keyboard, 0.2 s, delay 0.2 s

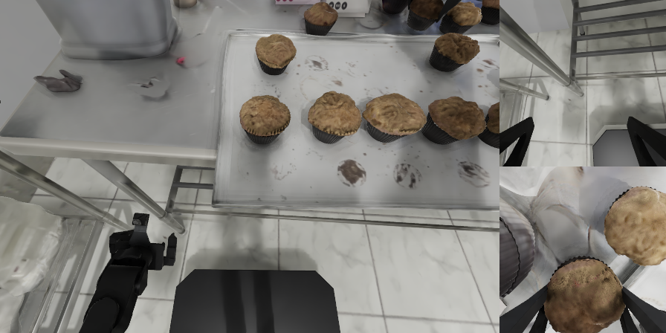R 392 251 544, 24 95 21, 63 1 -78, 64. L -253 597 132, -9 73 67, 99 16 -4, 99. Base. Camera 298, 0 87 50, 100 0 0

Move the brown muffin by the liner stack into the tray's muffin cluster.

R> d1 r28 x2
